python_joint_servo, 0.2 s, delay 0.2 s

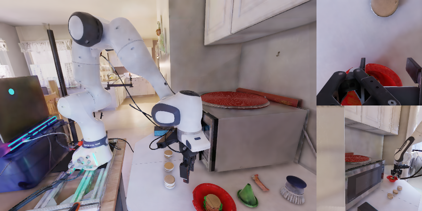R joints -33 14 6 -137 -4 152 12, 453 -226 97, 1 -1 -100, 55 84 0, 65. Camera 320 -645 523, 5 96 -28, 100 -6 -5
arm.servo_j([-0.575, 0.248, 0.107, -2.395, -0.064, 2.656, 0.202])
arm.gripper.move(0.065)

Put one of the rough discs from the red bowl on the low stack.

arm.servo_j([-0.621, 0.503, 0.097, -2.024, -0.084, 2.524, 0.025])
